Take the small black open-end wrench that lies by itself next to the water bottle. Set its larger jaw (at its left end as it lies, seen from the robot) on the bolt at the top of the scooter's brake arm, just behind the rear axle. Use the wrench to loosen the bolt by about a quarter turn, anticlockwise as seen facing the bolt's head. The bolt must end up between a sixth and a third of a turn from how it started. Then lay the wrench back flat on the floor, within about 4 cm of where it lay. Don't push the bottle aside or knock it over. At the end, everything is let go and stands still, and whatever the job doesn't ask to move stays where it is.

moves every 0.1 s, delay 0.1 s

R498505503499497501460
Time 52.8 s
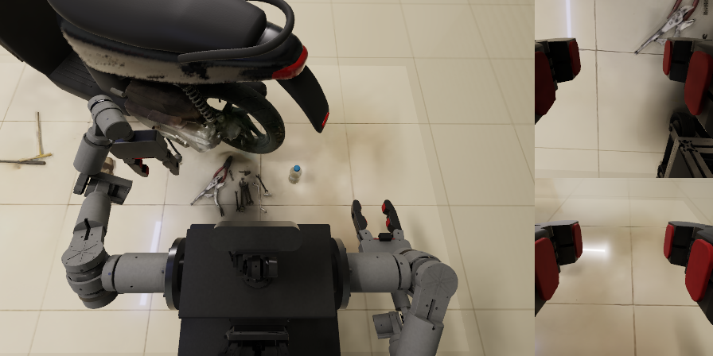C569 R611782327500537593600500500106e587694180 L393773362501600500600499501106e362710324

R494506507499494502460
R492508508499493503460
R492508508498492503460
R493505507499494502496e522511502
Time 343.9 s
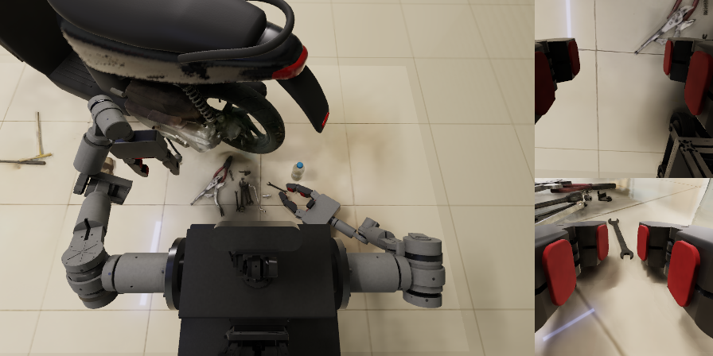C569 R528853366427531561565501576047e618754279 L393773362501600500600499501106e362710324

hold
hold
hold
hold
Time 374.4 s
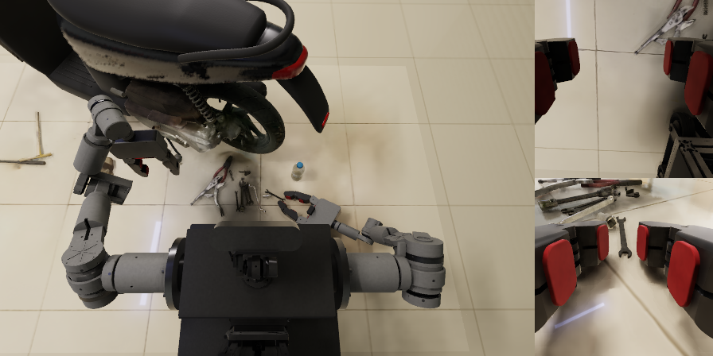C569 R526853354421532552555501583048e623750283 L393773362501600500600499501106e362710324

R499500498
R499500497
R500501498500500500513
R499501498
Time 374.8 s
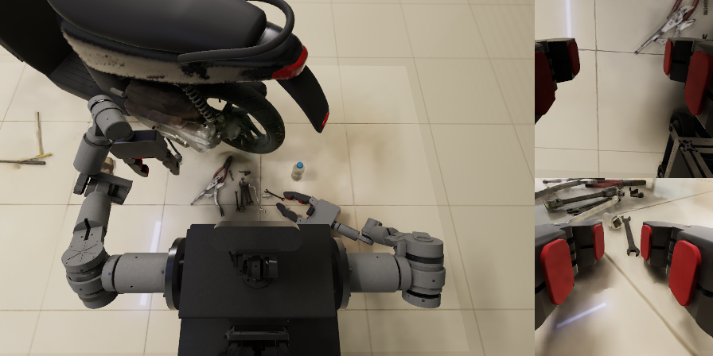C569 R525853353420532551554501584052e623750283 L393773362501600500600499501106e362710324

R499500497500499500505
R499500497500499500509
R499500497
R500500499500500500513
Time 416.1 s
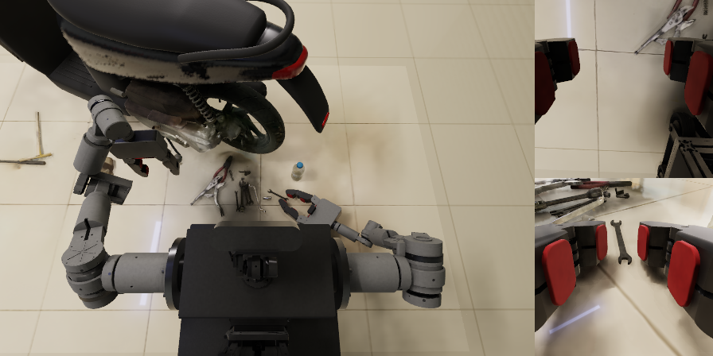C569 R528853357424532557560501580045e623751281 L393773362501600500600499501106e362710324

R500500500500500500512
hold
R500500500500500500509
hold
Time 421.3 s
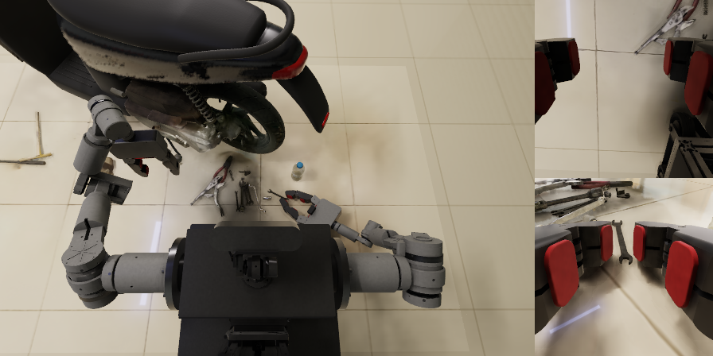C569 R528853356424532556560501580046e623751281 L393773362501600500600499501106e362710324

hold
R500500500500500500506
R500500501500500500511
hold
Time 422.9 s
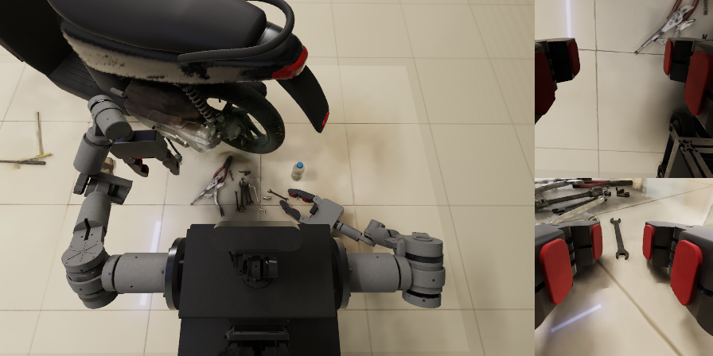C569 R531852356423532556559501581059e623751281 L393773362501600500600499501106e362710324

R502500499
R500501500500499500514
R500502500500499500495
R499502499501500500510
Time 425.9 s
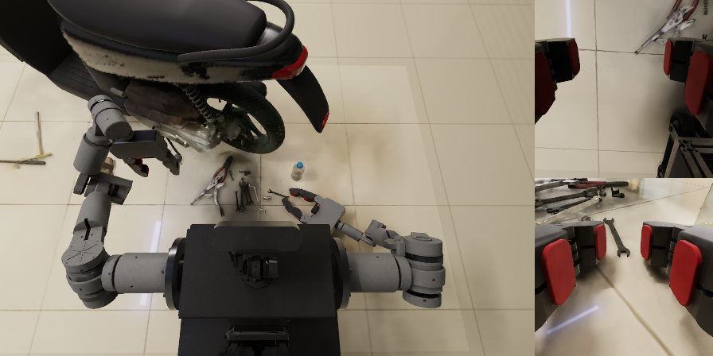C569 R532853358424531557560500580054e621752281 L393773362501600500600499501106e362710324

hold
R500500499500500500511
hold
R500500500500500500505
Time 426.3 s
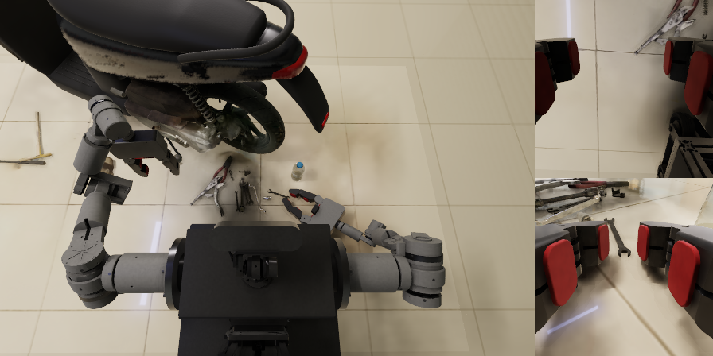C569 R532853357424531557560500580049e621752281 L393773362501600500600499501106e362710324

R500500501500500500506
hold
R500500499500500500510
hold
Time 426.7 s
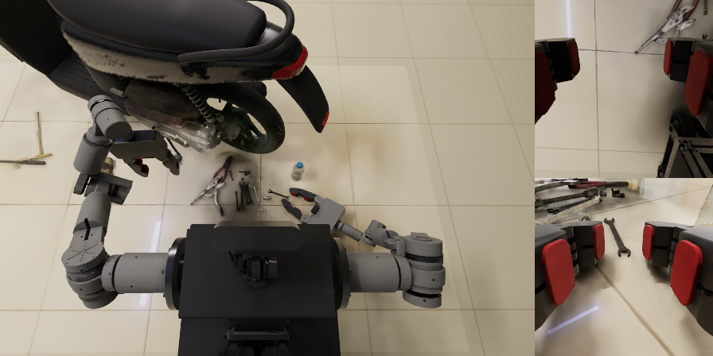C569 R532853357424531557560500580054e621752281 L393773362501600500600499501106e362710324

R500500501500500500505
R500500500500500500505
hold
R500500500500500500512
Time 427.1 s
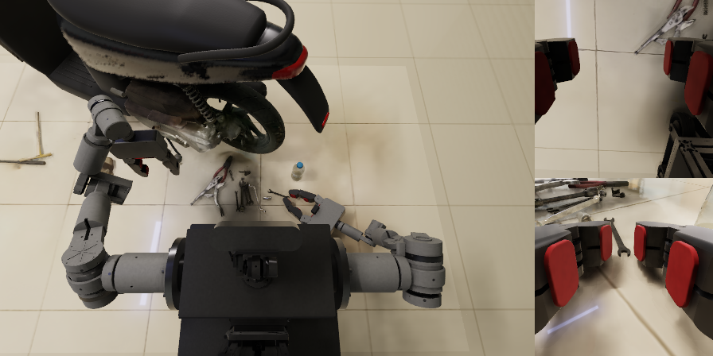C569 R532853358424531557560500580047e621752281 L393773362501600500600499501106e362710324

hold
R500500500500500500505
R500500500500500500506
hold
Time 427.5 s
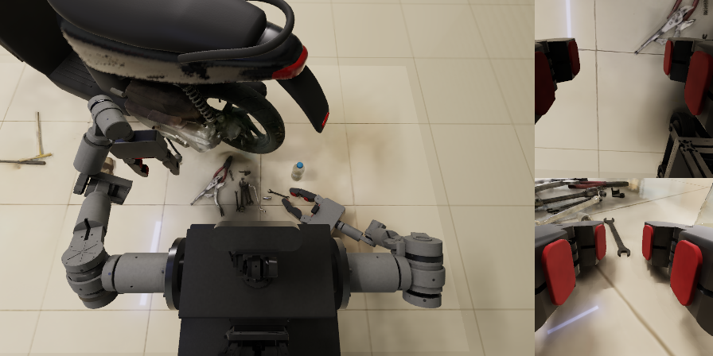C569 R532853357424531557560500580048e621752281 L393773362501600500600499501106e362710324

R500500500500500500510
hold
R500500500500500500505
hold
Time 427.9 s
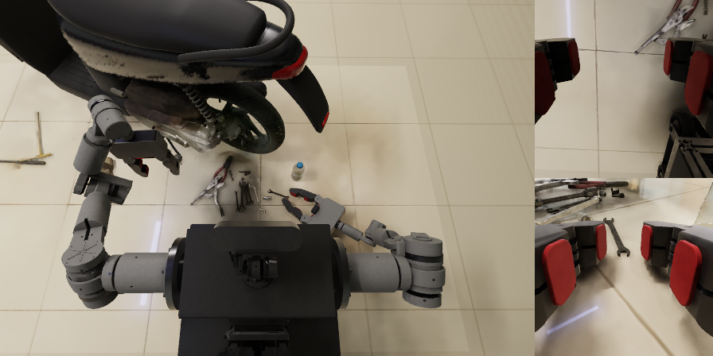C569 R532853358424531557560500580054e621752281 L393773362501600500600499501106e362710324

hold
R500500500500500500509
hold
hold
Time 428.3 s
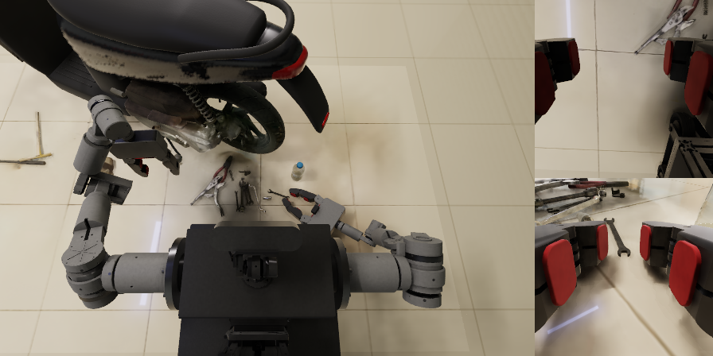C569 R532853357424531557560500580051e621752280 L393773362501600500600499501106e362710324

R500500500500500500505
hold
R500500500500500500509
hold
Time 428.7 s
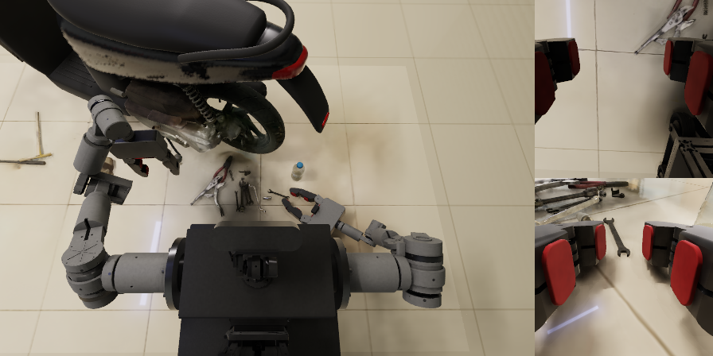C569 R532853358424531557560500580054e621752280 L393773362501600500600499501106e362710324

hold
R500500500500500500506
hold
R499500501500500500509
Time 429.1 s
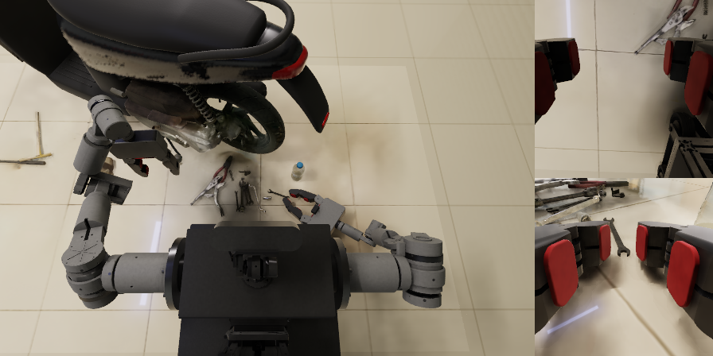C569 R532853358424531557560500580049e621752281 L393773362501600500600499501106e362710324

R498500501
hold
R499500501500500500507
R500501500
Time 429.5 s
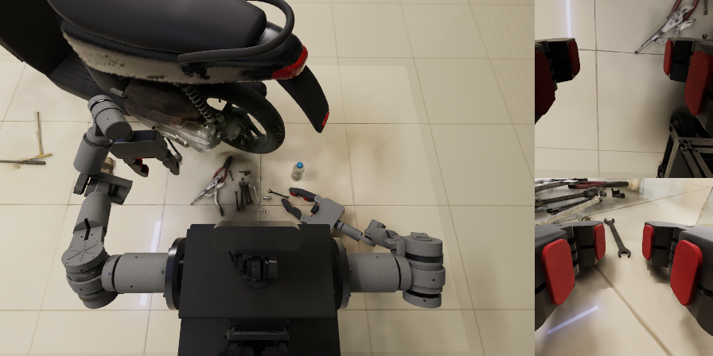C569 R532853358424531557560500580048e621752281 L393773362501600500600499501106e362710324

R500502500500500500511
R500502500
R500502500
hold
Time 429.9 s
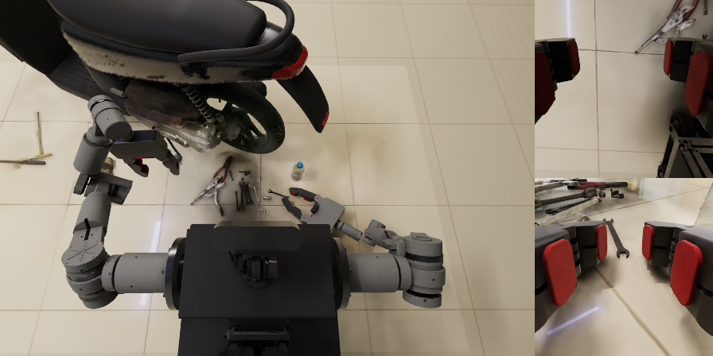C569 R532853358423530557560500580052e620753280 L393773362501600500600499501106e362710324

hold
hold
hold
R500501500500500500460
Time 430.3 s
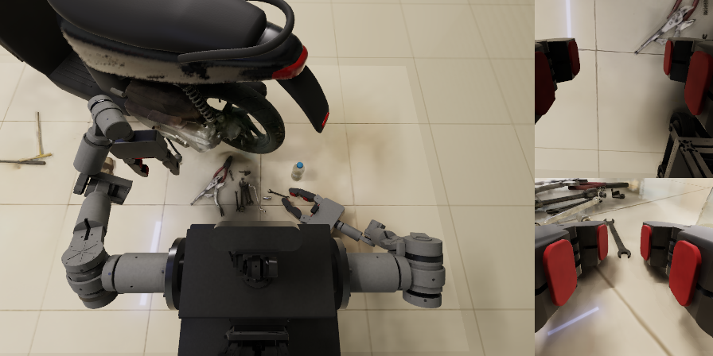C569 R532853358423530557560500580052e619753280 L393773362501600500600499501106e362710324

R500501500500500500460
R500501500500500500491
hold
hold
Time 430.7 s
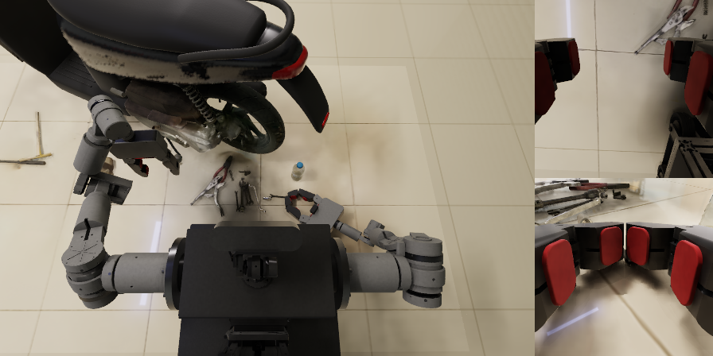C569 R531853358423530557559500581002e618753280 L393773362501600500600499501106e362710324

hold
hold
hold
hold
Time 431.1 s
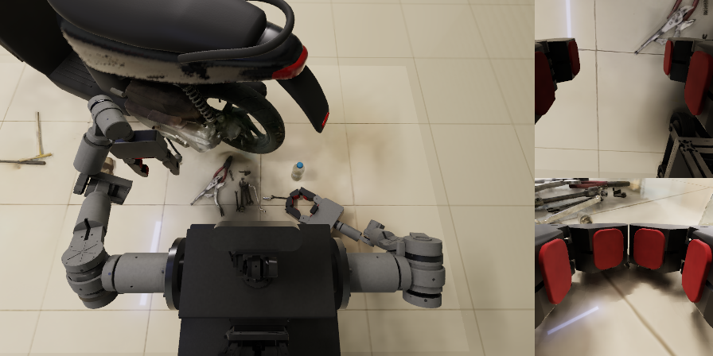C569 R531853358423530557559500581001e617754280 L393773362501600500600499501106e362710324

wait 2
R500502500
R500504500
R500503500
R500501499e503499501
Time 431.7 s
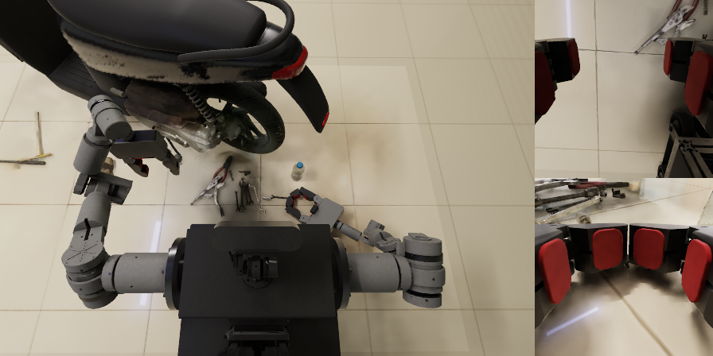C569 R531853358423530557559500581001e615754279 L393773362501600500600499501106e362710324

R500500499e509497503
R505500502
R508500502500501499500
R509500503500502499500e513497498
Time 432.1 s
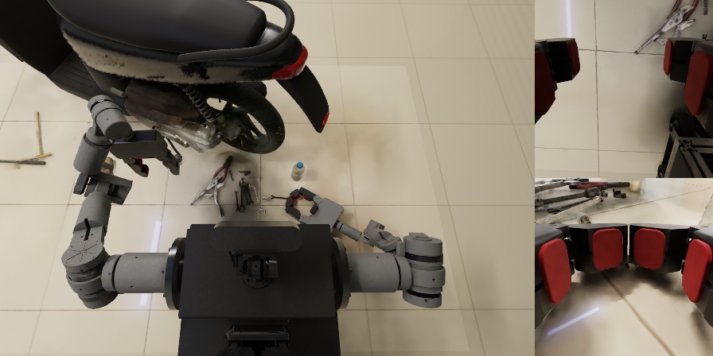C569 R531853358423530557559500580001e616754280 L393773362501600500600499501106e362710324

R510501504
R509502502499502500500
R508501503
R508501503500502500500
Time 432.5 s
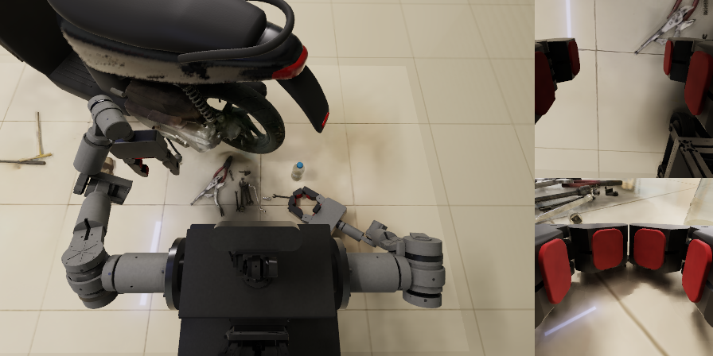C569 R535853359425530559562500579001e619753279 L393773362501600500600499501106e362710324

R508501504500502499500
R508502505500502499500e504499499
R510503506500503499500
R506502503
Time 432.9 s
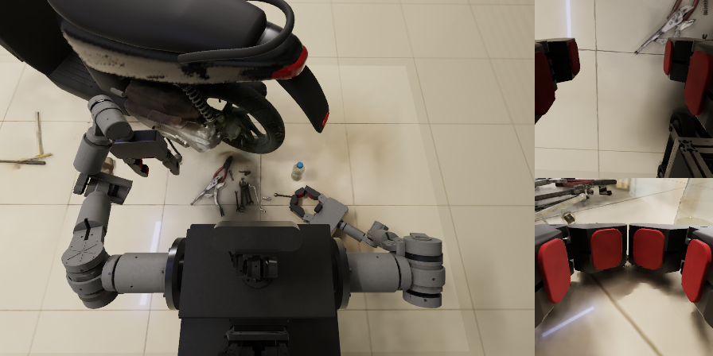C569 R538853361427531561564500577001e620753279 L393773362501600500600499501106e362710324

R505501502
R506501503500502500500
R506500504
R503500502e506498501
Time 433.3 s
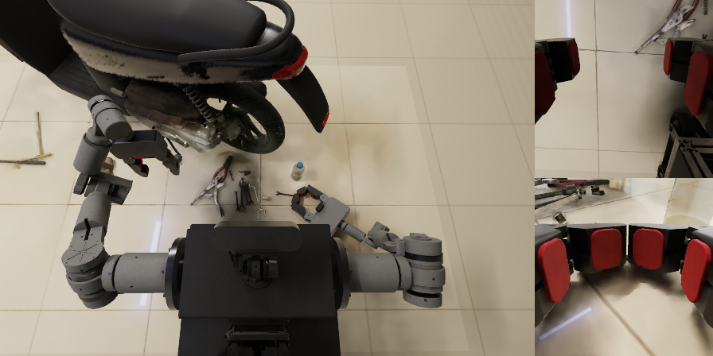C569 R540853363428530563566500575001e620753278 L393773362501600500600499501106e362710324

R503501502499501499500e507497501
R504501502499502500500
R505502500
R505501501500501500500
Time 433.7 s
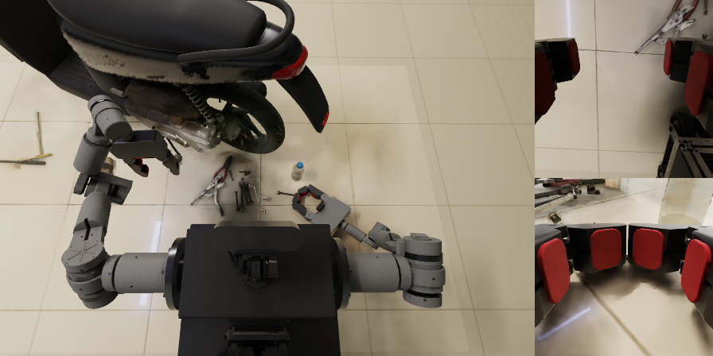C569 R542853363430531564567501574001e622753278 L393773362501600500600499501106e362710324

R504500501500502499500
R504500501
R506502501e501500500
R504501500500501500500
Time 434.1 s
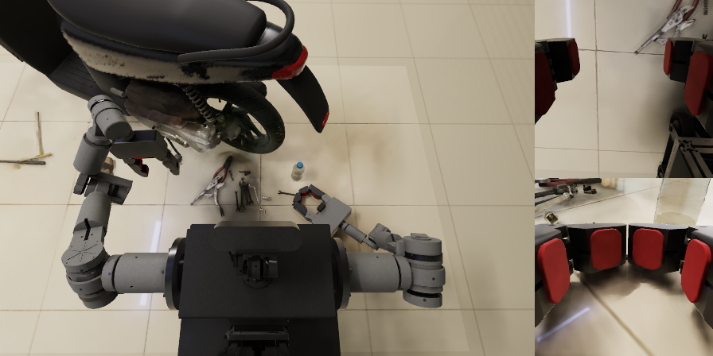C569 R543853364431531565569501573001e624752277 L393773362501600500600499501106e362710324

R503500500
R502500500500501500500
R503501500500502500500
R503501499
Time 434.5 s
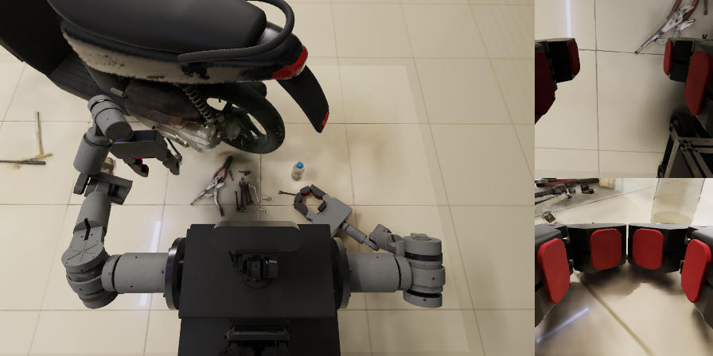C569 R544853364432531566570501572001e624752277 L393773362501600500600499501106e362710324

R503501499
R504501499501501499500
R504500498501502500500
R503500498
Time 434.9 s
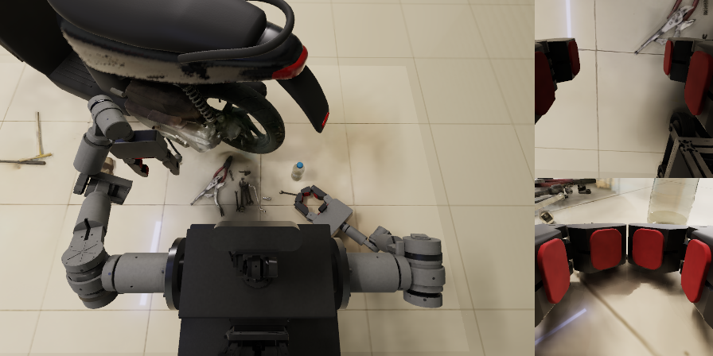C569 R546853364433531568571500570001e624752276 L393773362501600500600499501106e362710324

R502501499e504498501
Re505498502
Re506498501
Re506498500
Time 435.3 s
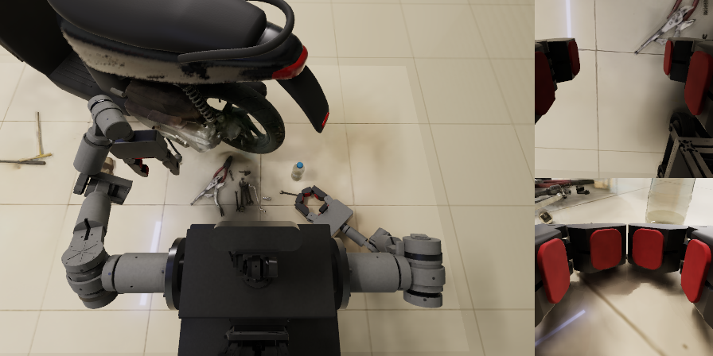C569 R546853363434530568572500569001e624753275 L393773362501600500600499501106e362710324

hold
hold
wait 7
R499499500
R499500497
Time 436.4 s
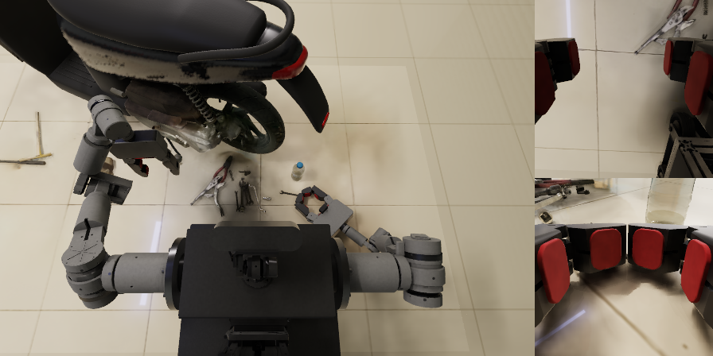C569 R546853363434531568572501569001e624753275 L393773362501600500600499501106e362710324

R499500495
R498500494
R498500494500499500500
R497500493
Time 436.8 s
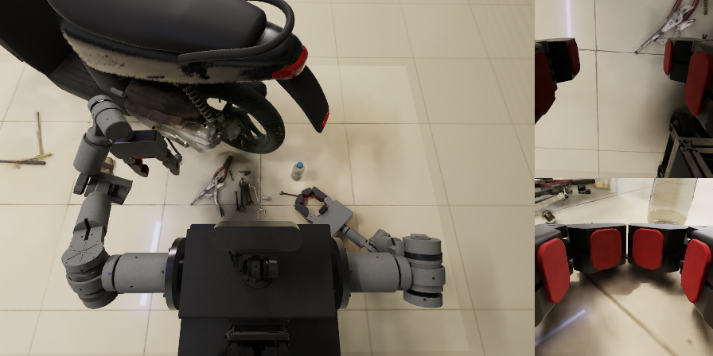C569 R546853362434531568572500569001e625753275 L393773362501600500600499501106e362710324

R497500493
R497500494500499500500
R497500494
R498499496
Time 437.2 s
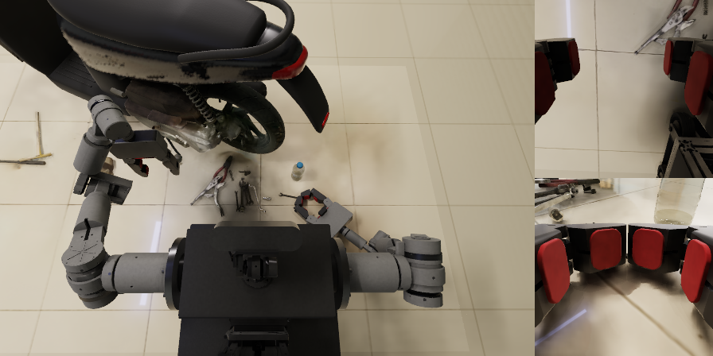C569 R545853359433530568571500570001e625753274 L393773362501600500600499501106e362710324

R498500497
R497500496
R498500496
R498500496500499500500
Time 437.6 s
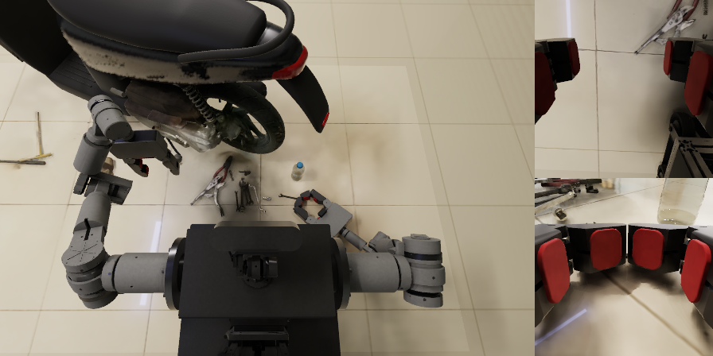C569 R544853358433530567571500571001e626753274 L393773362501600500600499501106e362710324

R498500497
R497500496
R498499497
R498500497
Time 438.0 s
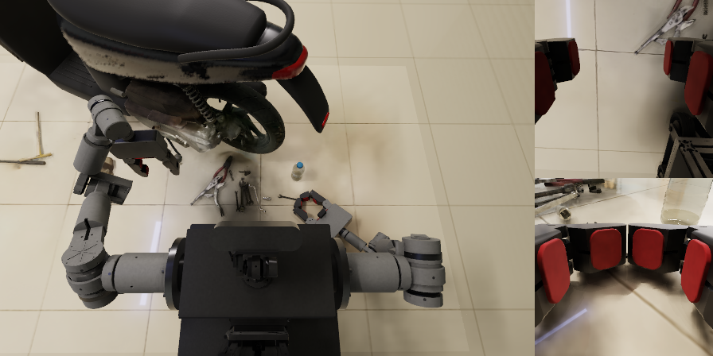C569 R543853357432530567570500571001e625753273 L393773362501600500600499501106e362710324

R498502497
R498501497500499501500
R498500497
R498500498
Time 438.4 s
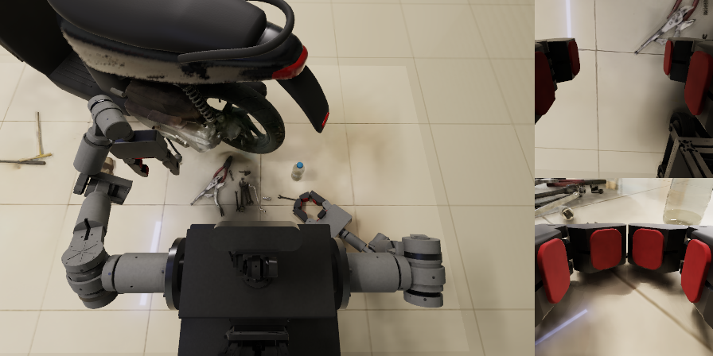C569 R543853356432530567570500572001e625753273 L393773362501600500600499501106e362710324

R498500497
R497499497
R497499497
R498500497
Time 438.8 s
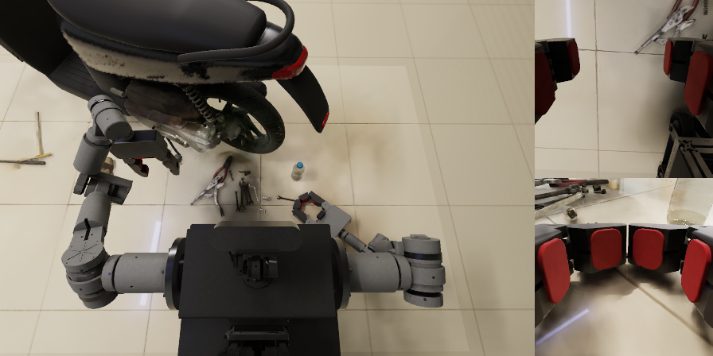C569 R542853355431530566570500572001e625753273 L393773362501600500600499501106e362710324

R499500498
hold
hold
hold
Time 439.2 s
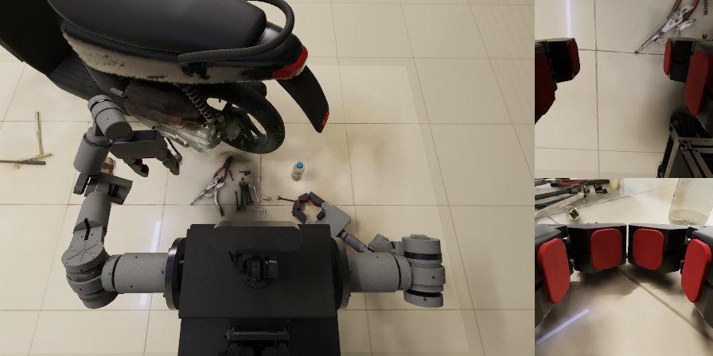C569 R542853354431530566570500572001e625753273 L393773362501600500600499501106e362710324

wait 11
R504500503
R508500507
R509500509500501499500
R508500508
R506500505
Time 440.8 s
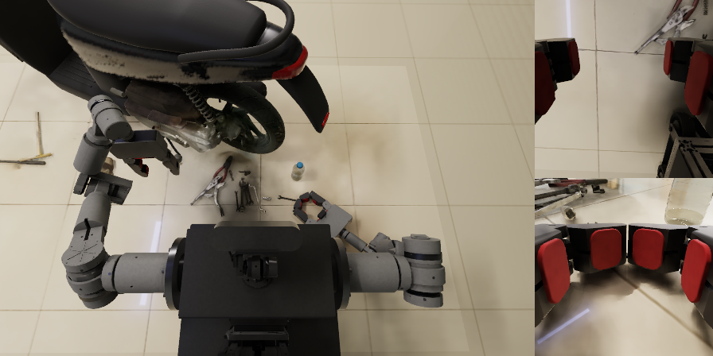C569 R544853356432530566570500572001e626753273 L393773362501600500600499501106e362710324

R505500505500501500500
R506500506
R506500506
R505500505
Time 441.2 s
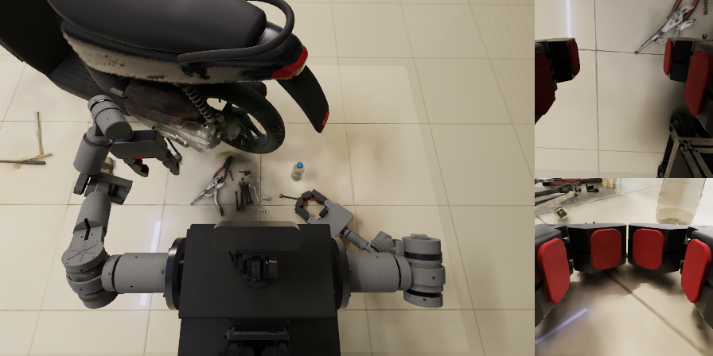C569 R546853358432531567570500571001e626752274 L393773362501600500600499501106e362710324

R505500505500501500500
R505499505
R504499504
R504500504
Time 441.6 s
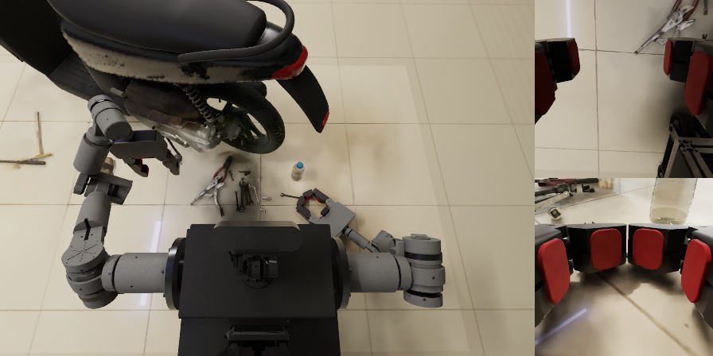C569 R548853359433531567571500570001e626752274 L393773362501600500600499501106e362710324

R504500504
R503500503
R503500503500501500500
R503500503
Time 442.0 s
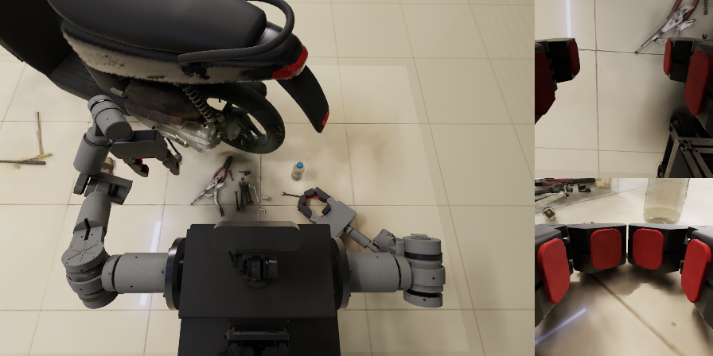C569 R550853361433531568571500570001e625752275 L393773362501600500600499501106e362710324

R502500502
R502499502
R502500502
R502500503
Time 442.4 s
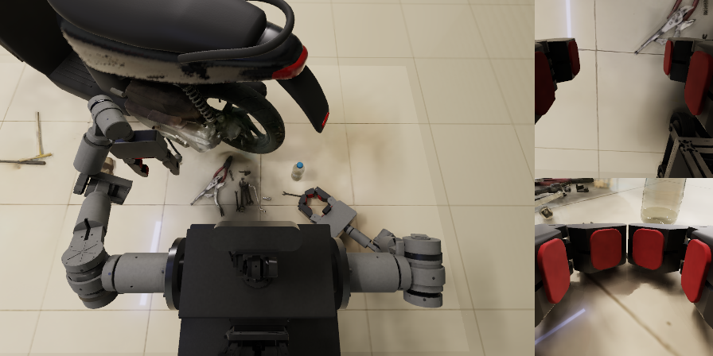C569 R550853362433531568572500570001e625752275 L393773362501600500600499501106e362710324

R502500502
R503500502
R502499503
R502499503
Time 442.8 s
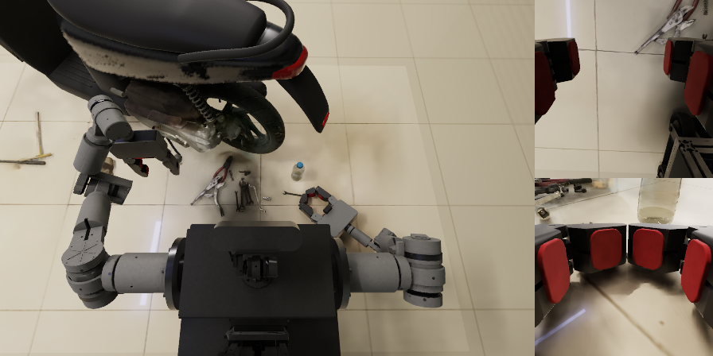C569 R551853362434531568572501570001e625753275 L393773362501600500600499501106e362710324

R502500502500501500500
R502500502
hold
hold
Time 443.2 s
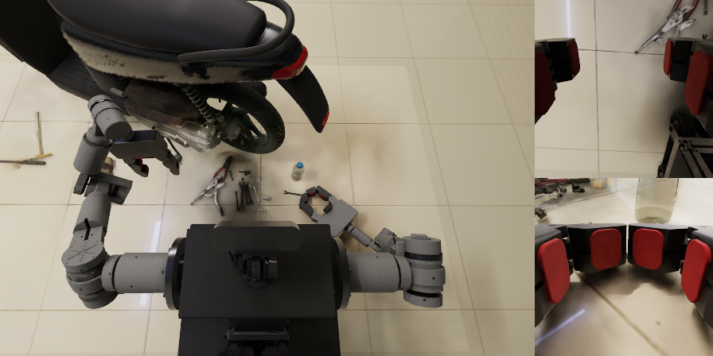C569 R552853363434531568572501569001e625752275 L393773362501600500600499501106e362710324

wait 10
R500495500
R499491500
R504491500500500501530
R509491501500500501530
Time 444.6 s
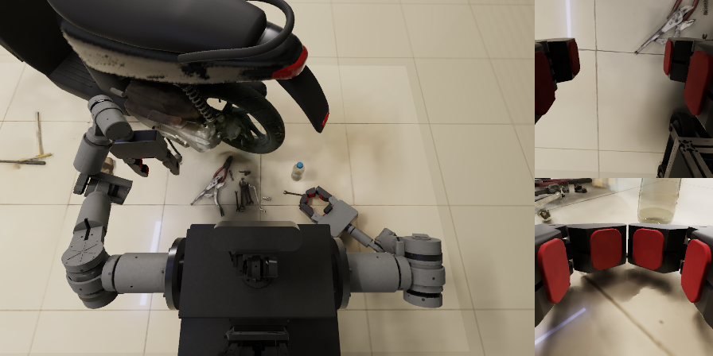C569 R552852362434531568572501570002e629750275 L393773362501600500600499501106e362710324

R506494500500500500540
R502497500500500499516
R500499500500500500512
hold
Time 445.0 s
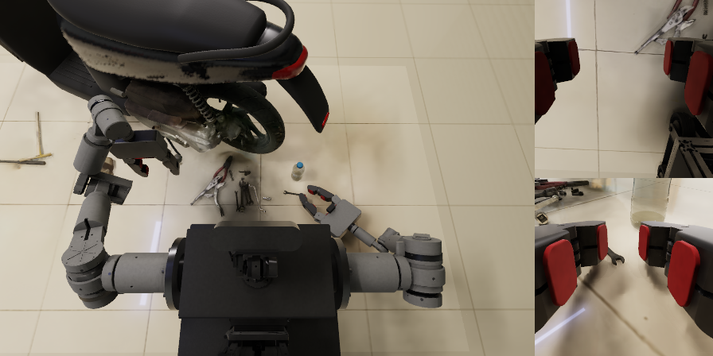C569 R555850363434531568572501569052e633748276 L393773362501600500600499501106e362710324

hold
hold
R500500500500500500514
hold
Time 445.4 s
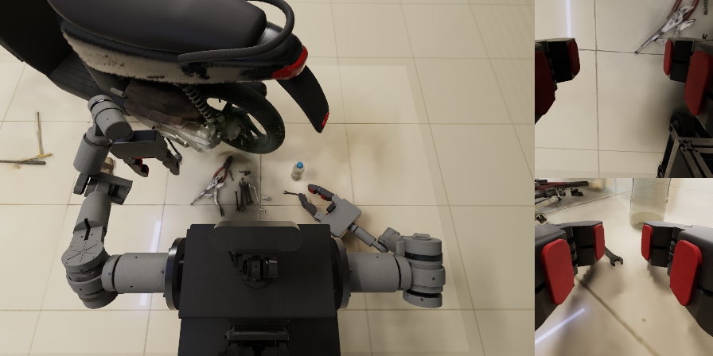C569 R555850363434531569572501569055e633748276 L393773362501600500600499501106e362710324

hold
R500500500500500500515
hold
R500500500500500500505
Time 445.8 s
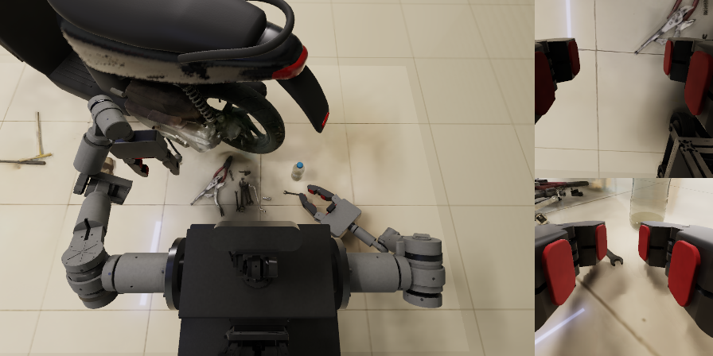C569 R555850363434531568572501569046e633748276 L393773362501600500600499501106e362710324

R500500500500500500512
hold
R500500500500500500510
hold
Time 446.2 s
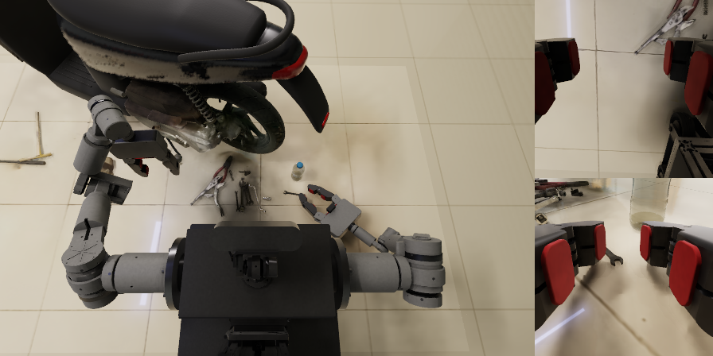C569 R555850363434531568572501569054e633748276 L393773362501600500600499501106e362710324

hold
R500500500500500500515
R500500500
hold
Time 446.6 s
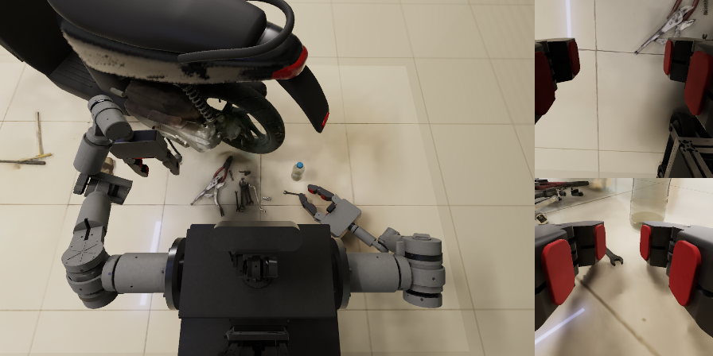C569 R555850363434531568572501569043e633748276 L393773362501600500600499501106e362710324

R500500500500500500518
hold
R500500500500500500505
R500500500500500500513
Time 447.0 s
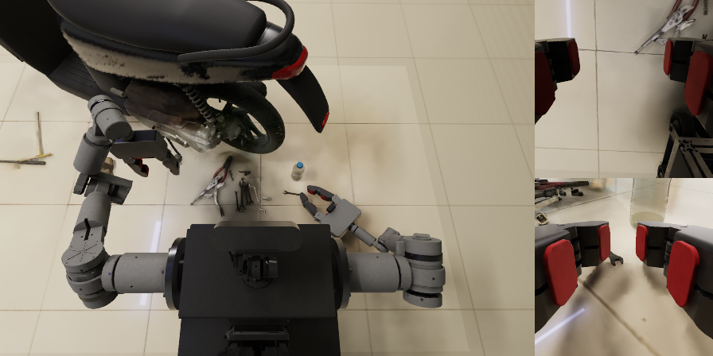C569 R555850363434531568572501569049e633748276 L393773362501600500600499501106e362710324

hold
R500500500500500500507
R500500500500500500506
hold
